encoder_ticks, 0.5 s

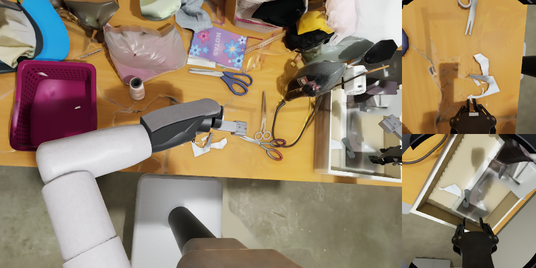R joints 91 90 -101 -85 10 50 64, 348 -602 135, 10 -20 -97, 54 -81 22, 42. L joints -75 27 101 -91 -22 61 -51, 389 71 9, 0 0 -100, -100 1 0, 10. Camera 262 210 862, 14 -21 -97, 6 -97 22
3087,3077,900,1083,2163,2615,2778,42,1198,2359,3201,1011,1801,2741,1469,10

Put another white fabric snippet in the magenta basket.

3087,3077,900,1083,2163,2615,2778,42,1170,2372,3198,984,1797,2755,1451,0
